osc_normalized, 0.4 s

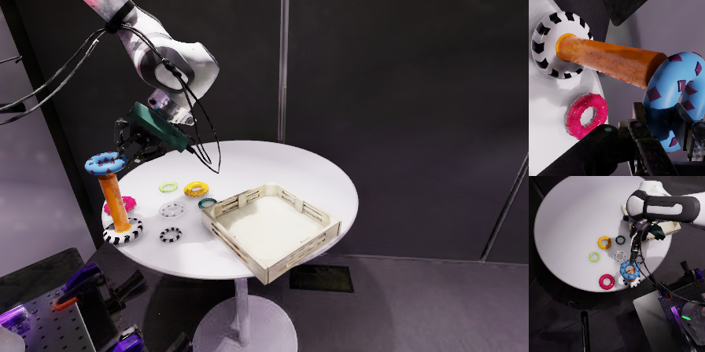R 364 229 226, -57 40 -72, -62 37 70, 27. Camera 180 -485 528, 61 63 -48, 72 -69 0

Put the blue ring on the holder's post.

[-0.017, -0.030, -0.025, -0.004, -0.005, 0.028, 1.00]
